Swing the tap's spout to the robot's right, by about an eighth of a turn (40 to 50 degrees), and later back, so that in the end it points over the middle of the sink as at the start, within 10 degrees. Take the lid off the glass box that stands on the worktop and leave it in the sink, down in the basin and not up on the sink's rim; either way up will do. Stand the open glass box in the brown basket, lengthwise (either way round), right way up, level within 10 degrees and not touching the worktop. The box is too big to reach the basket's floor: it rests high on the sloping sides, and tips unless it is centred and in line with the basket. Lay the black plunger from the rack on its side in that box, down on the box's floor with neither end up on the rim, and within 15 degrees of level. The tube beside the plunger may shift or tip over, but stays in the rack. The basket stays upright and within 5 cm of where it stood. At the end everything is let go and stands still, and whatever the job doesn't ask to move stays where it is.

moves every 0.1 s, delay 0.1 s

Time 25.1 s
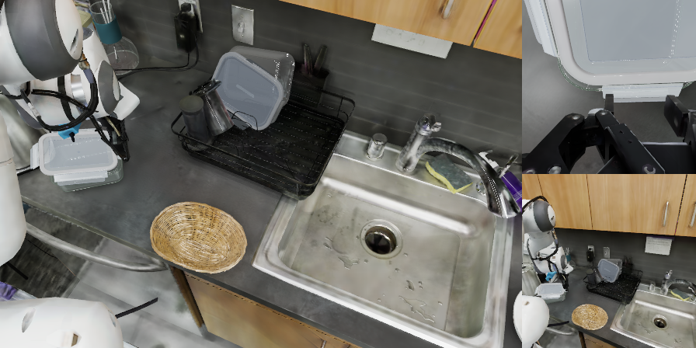C555 R412708419500600500475500597043e428560338

R498504498500500500488
R497504498
R497504498
R498503498
R499503498
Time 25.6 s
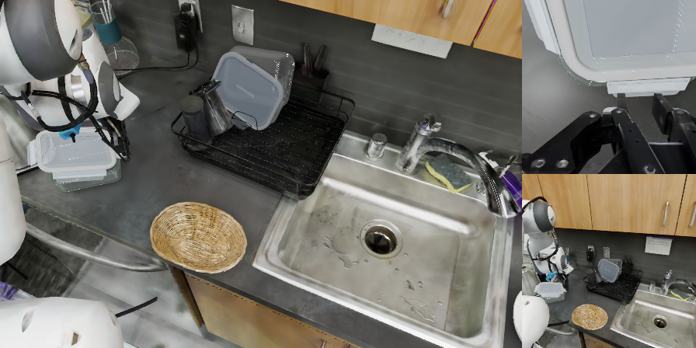C555 R412708419500600500475500597031e428560339

R499502499
hold
hold
R499498500
R500497500
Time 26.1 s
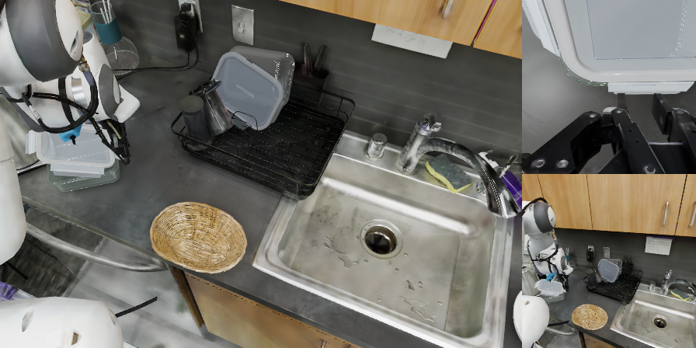C555 R412709418500600500475500597031e427561339

R500497500
R500497500
R500497500
R500497500
R500497500
R500497500
R500497500
R500498499
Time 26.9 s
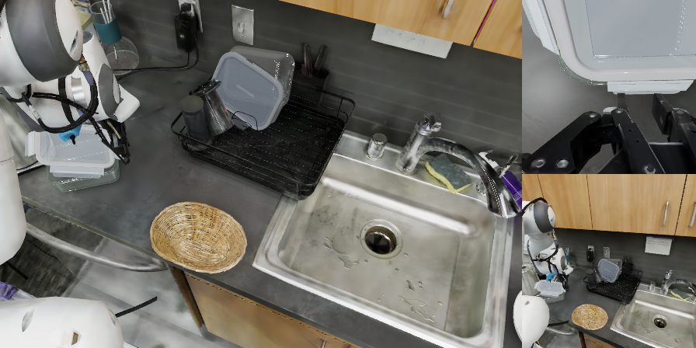C555 R411709419500600500475500597031e427561339

R500498499
R500498499
R500499498
R500499498
R500500497
